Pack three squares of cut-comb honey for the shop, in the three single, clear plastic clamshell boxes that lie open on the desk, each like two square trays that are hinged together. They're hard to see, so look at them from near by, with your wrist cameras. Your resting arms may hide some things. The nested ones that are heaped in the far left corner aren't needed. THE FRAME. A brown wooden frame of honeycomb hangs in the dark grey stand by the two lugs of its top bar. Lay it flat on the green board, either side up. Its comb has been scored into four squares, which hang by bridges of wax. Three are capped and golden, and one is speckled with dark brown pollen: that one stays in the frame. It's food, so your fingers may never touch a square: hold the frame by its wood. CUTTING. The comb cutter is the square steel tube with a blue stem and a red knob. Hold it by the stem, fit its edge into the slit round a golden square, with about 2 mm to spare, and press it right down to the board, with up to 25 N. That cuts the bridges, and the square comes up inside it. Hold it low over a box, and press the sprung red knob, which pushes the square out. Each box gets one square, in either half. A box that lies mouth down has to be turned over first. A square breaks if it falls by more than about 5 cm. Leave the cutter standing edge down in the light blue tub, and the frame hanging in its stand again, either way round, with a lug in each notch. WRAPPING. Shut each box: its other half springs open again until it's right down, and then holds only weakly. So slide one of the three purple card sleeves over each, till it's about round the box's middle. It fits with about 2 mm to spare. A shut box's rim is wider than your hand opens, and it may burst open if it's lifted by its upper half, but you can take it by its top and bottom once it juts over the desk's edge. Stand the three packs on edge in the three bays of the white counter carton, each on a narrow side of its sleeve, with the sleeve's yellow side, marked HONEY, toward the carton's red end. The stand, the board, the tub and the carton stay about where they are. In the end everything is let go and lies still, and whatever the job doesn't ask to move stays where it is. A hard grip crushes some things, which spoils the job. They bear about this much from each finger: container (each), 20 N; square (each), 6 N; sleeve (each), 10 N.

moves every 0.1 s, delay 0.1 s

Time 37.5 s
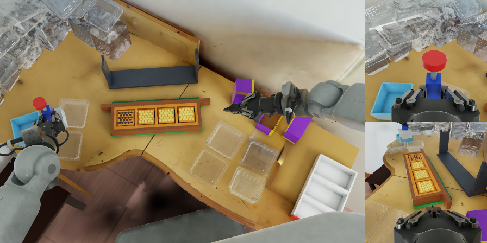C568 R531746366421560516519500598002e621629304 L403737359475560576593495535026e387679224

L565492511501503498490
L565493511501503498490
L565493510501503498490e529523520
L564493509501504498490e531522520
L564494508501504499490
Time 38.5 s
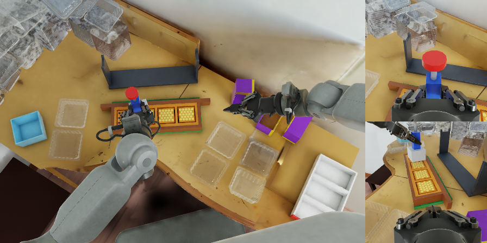C568 R530746366421560515519500598002e621629304 L466737366486561578597492524026e416698245

L561497504502507503490
L562497503503508503490
L553500501503508504490e520496522
L545501501503507504490e516494521
L523504503502503503490
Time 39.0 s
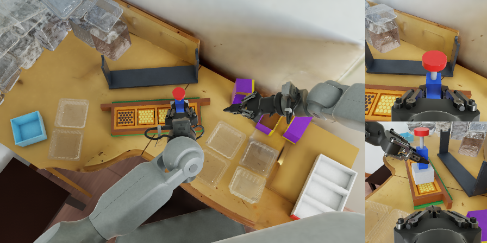C568 R530746366421560515519500598002e621629304 L497738367494559581599497510026e430700254

L508507504
L499505504
L498502503e493493507
L500498502e492493508
L498495504
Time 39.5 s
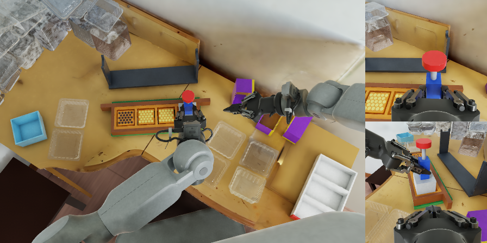C568 R530746366421560515519500598002e621629304 L501742367495558581600498508026e432698258

L498495503
L498495503
L498495503
L498496503
L499496503
L500497502
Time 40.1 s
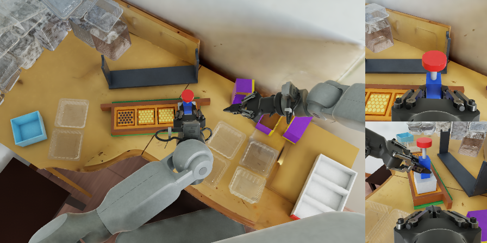C568 R530746366421560515519500598002e621629304 L501742367494558581600498508026e431698259

L500498501
hold
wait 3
L499501501501501499490
L498502502
L498504501
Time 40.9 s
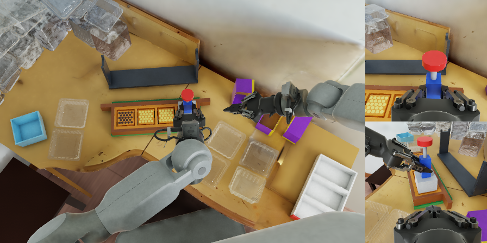C568 R530746366421560515519500598002e621629304 L500742368495557582600497508026e430697259

L501505501
L501506500
L501507499e497497503
L501505499e497497503
L500503500
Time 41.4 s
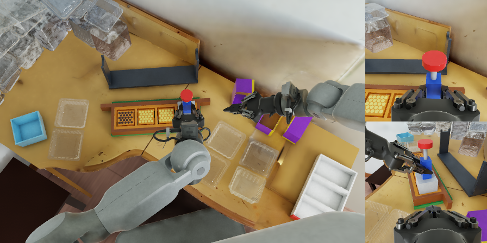C568 R530746366421560515519500598002e621629304 L500743368495557582600497508026e430697259

L500502500
hold
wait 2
L500505499
L500508499501500500490
L500510499
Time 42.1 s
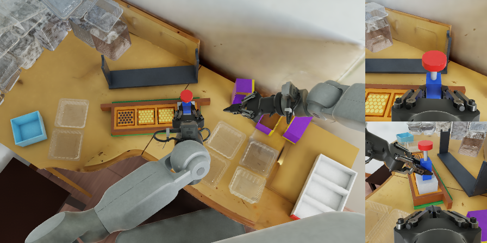C568 R530746366421560515519500598002e621629304 L500744369495556583600497508026e430697259

L500513497
L501511497
L500513496
L500514495
L500515495e498498502
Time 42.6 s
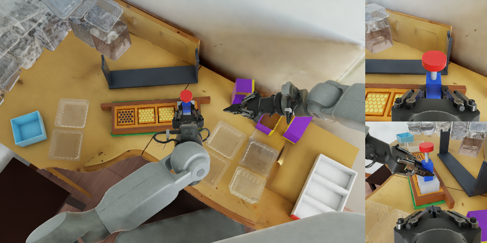C568 R530746366421560515519500598002e621629304 L500746370495554584600497508026e430697259

L501516494e498498502
L500515495
L499512496
L499509496
L499507496
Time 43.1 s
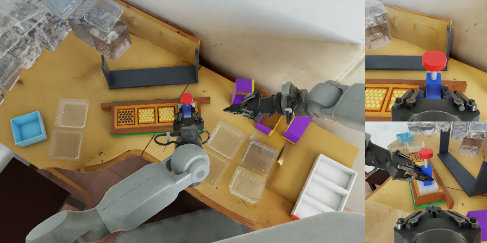C568 R530746366421560515519500598002e621629304 L500749369496555583600497507026e430696260

L499507496
L499507496
L499507496
L499507496
L499507496
L499507496
L499509496
L499512495
L500513494
L500513494
L500513493
L500512493
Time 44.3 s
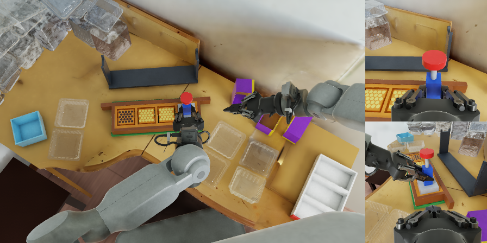C568 R530746366421560515519500598002e622629303 L500749369495554584600497508026e430697260

L500512493
L500513493
L500512493
L500512493
L500513493
R503495497 L500511494
R507490494 L500509495
R518481486500502500500 L500504497499500501490
R526475478500504500500 L501500498
R536477470500507501500 L500495499
R542480465501510501500 L501491500500500500490
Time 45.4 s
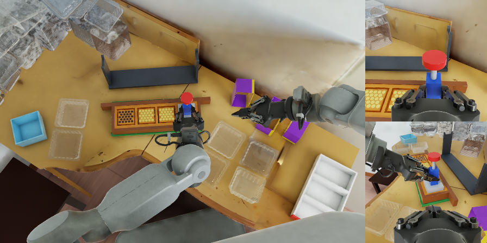C568 R537739358422560516521500598002e630626290 L500749369495554584600497508026e430696260

R545484462500512501500 L501486501
R543481463501512502500 L500483502
R544481464501512502500 L500478502
R545481465501513503500 L500475502
R545482464501513502500 L515478492501506500490
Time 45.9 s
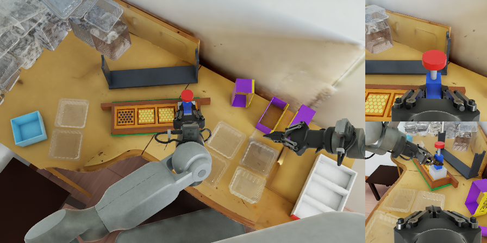C568 R559731338425560528535500594002e645632247 L501743369495555584600498508026e429696261

R547486460500512501500 L529482483501512500490
R547486459500512501500 L545491472500518500490
R547487459500512500500 L553496467500522500490
R545488460500511500500 L555499464500523500490
R544488461499510500500e475476451 L553499465500522500490
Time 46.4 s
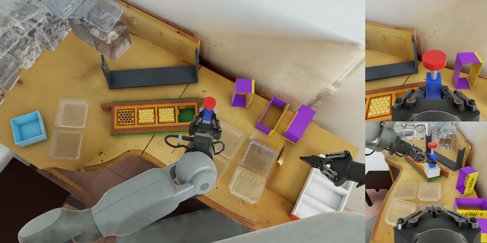C568 R581723319430558542551499586002e639631209 L519738358518554582598497480026e426694262

R537491468499509499500e478478463 L553498465501522500490
R531493473499508499500 L553498465501522500490
R520495482500505500500 L554499464500523500490
R514497489500504500500 L554498465500523500490
R508499495 L546501471501519501490
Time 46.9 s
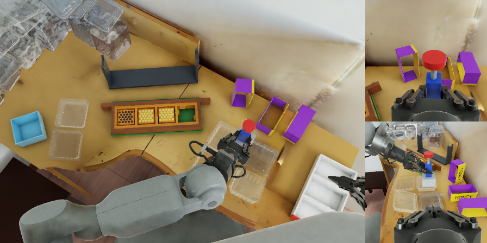C568 R595719306435558549561500580002e630624192 L549738339553554565579497439026e427690268

R505500498 L539505475501516501490
R503500499 L522511485500509500490
R502500499 L507514496
R502500499 L501512501
R502500500 L501509499
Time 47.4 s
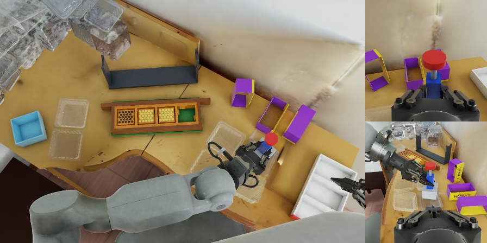C568 R595719306436558550561500579002e630623191 L559741334561554558570498428026e430688272

L502503498
L501501498
L502500498
L502500498
L502500498
L502500498
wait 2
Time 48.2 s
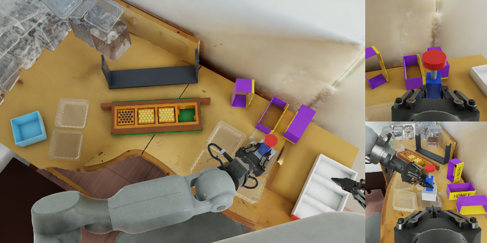C568 R596718306436558550561500579002e630623192 L560743333561554558569498428026e431688272

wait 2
R495500504 L500502500500501501490
R489500509499500499500 L501503499500502501490
R472499520498499497500 L500504499
R460497529498498496500 L500504501500502501490
R450495534498497497500 L500503501
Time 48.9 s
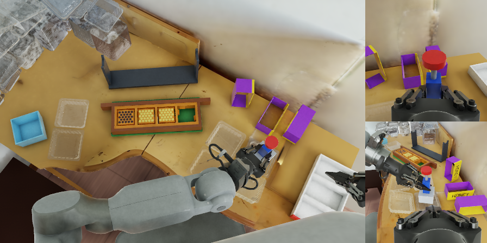C568 R591719311440562550564500577002e632624195 L560744332562555556568498427026e431688272

R449495536497497497500 L499501503
R449494535498496498500e524508545 L499499502
R450495533499496498500e522508549 L499499502
R459500525499497499500
R466501519501497500500 Le499495505
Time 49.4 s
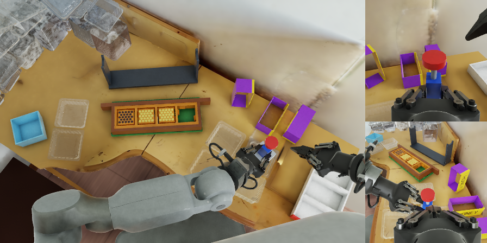C568 R570719328443568546563500578002e641627213 L560745332563555555567498426026e431688272

R478507512 Le499495505
R483509507
R489512504
R493514503
R496516501
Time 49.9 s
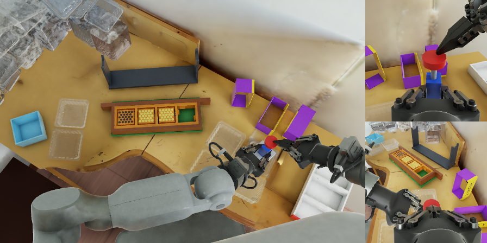C568 R562723333442568546562499579002e644629225 L560745333562555555567498426026e431687273

R498517500
R499515499 L501498500
R500514498 L502496500
R501510499 L502496500
R500507499 L502497500
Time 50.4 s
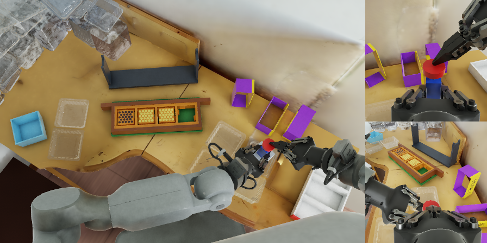C568 R561729333442567546561500579002e645630230 L560746333562556555567498426026e431687273

R500504499 L501499501
R500502499
R499502499
hold
hold
hold
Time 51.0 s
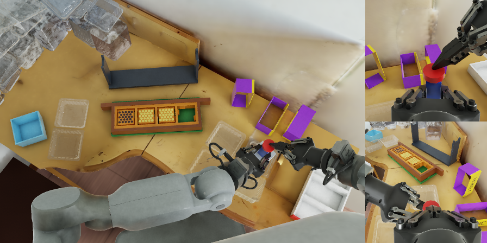C568 R561731333442568545561500579002e645630231 L560745333562555555567498426026e431687273

hold
R500495499
R500490499
R500478500 L499498500
R500470500 L499495500
R512463492 L495489500
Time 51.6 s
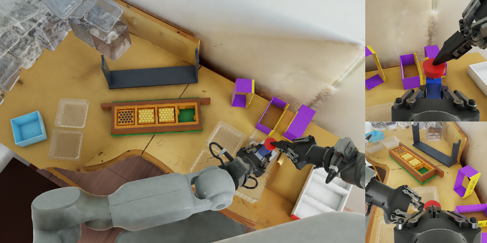C568 R561725333442568545561500579002e645630227 L561744333563555555567498426026e430686273

R524461482 L490486500499499501490
R521476491501498500500 L466492503499496501490
R509490503502493501500 L446498505500494500490
R487511521502486503500 L435503510500490501490
R472526536502483503500 L439500512500489501490
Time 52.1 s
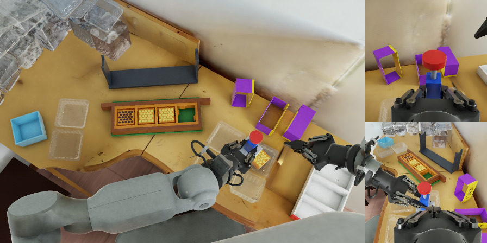C568 R566715330437566540554500584002e642628220 L545739335559555560572498431026e420684270

R462532541501482503500 L444499515499486500490
R460532541501482503500 L443502519499483500490
R461534541502484502500 L445502523499481500490
R461535541501487501500 L445503526498479500490e493512476
R461535538500490500500 L447503529499478500490e501516479
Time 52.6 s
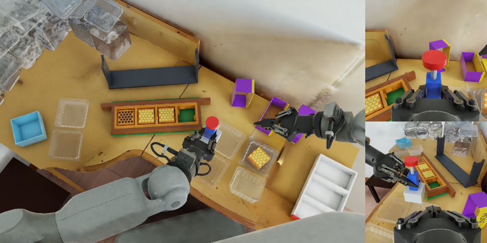C568 R548730350424560523529500596002e642628266 L516737346538554575590498456026e407684260

R463535536500492500500 L448504530499477500490
R468530528500494500500 L448505533498476500490
R473526522500496499500 L450504536498476500490
R481516515 L457507531499479501490
R487508510500498501500 L463511525499483501490e519513497
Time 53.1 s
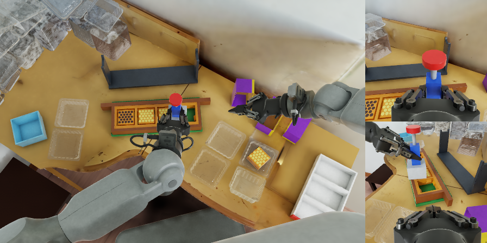C568 R533744365422561516520500598002e626630298 L491736363504554584600497497026e411690256

R493503506 L479516511498491501490e513512494
R497501503 L490519501498496501490
R498498500 L497516497
R498498500 L499512497
R498498501 L500509496
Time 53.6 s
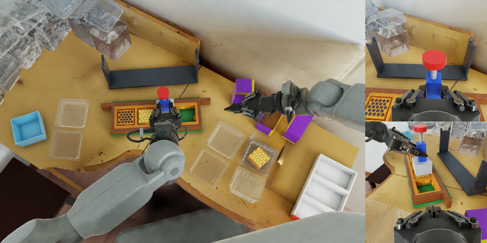C568 R531746367422560515519500598002e623632302 L483740369494554584599496510026e417693255

R498498501 L500507496
R498498500 L500506496
L500506496
L500506496
L500506496
L499505497
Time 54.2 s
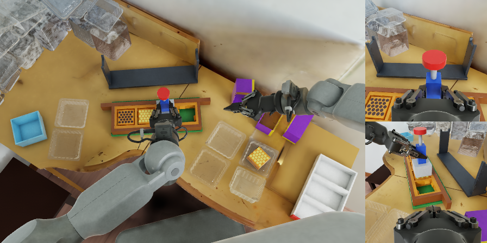C568 R531746367421560515519500598002e623632302 L483741368494555584599497510026e417693255

L499503498
hold
hold
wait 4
L500503500501502500490
L501505500501503501490
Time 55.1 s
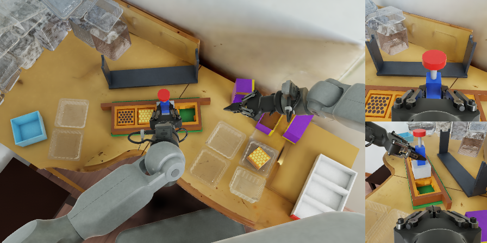C568 R531746367421560515519500598002e623632302 L484742368494555583600497509026e417694255

L500504500
L501503500
L501505500
L500504501
L500502500
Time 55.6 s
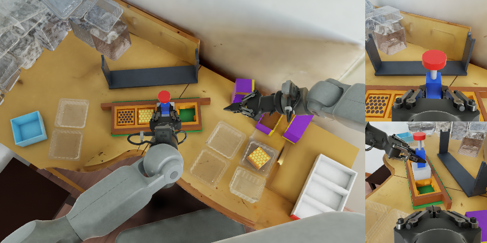C568 R531746367421560515519500598002e623632302 L484744367495554584600498507026e416693254

hold
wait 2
L500504500
L500508500
L500510499
L501511498
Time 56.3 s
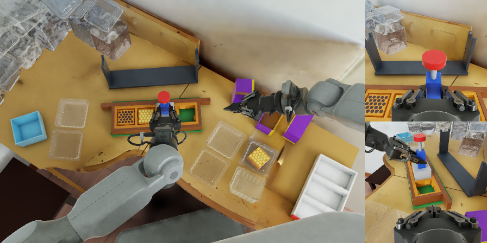C568 R531746367421560515519500598002e623632302 L483745368495554584600498507026e416694254

L501514497
L501516496
L501514495
L500513495
L500510496
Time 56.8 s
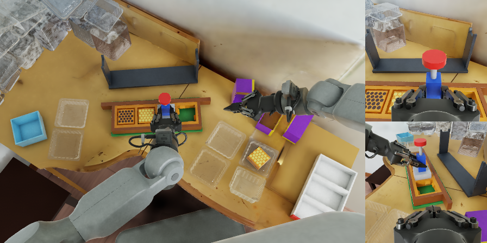C568 R531746367421560515519500598002e623632302 L484748368495553584600498507026e417694254

L500510496
L500509497
L499511497
L499513496
L500513495
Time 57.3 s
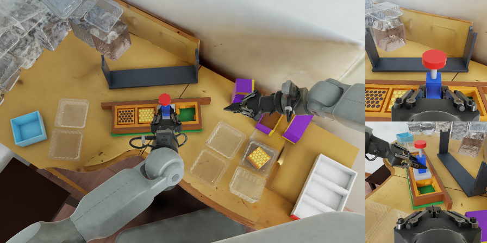C568 R531746367421560515519500598002e623632301 L484750368495552585600498507026e417695253

L500512495
L500512494
L500512494
L500512494
L500512494
L500512494
L500512494
R504494497 L500510494498501500490
R508488494 L500509495
R520477487500501500500 L501504496499500500490
R530470479500502500500 L501500498
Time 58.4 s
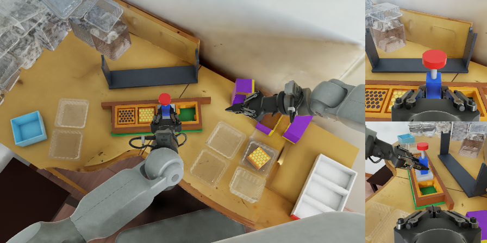C568 R533742365421560515518500598002e626631297 L484749368495552585600497507026e417695253

R542470472501505500500 L501495498
R548473468501506501500 L501490499500500499490
R551475465500507501500 L500486501
R552475466501507501500 L500482502
R549473468502507502500 L501477503
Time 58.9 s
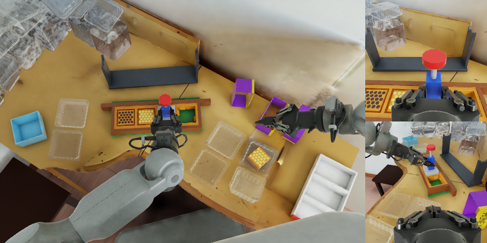C568 R554730348422560519524501597002e642628267 L484748367495553584600498507026e417694253

R549475469501508501500 L501473504
R542480474501507501500 L514474499501505500490
R535483479501506501500 L528478491501510500490
R523490485500503500500 L544486483501515499490e502503497
R516495490 L555493477501519499490e504504497
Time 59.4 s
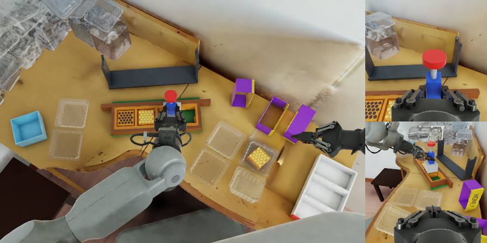C568 R574720335423558526533500595002e646631235 L491738365503553585600498497026e415693255

R507498495 L558498473500519499490
R503500499 L559498474500519500490
L559496476500520500490
L558495476501520499490
L548498480501517500490
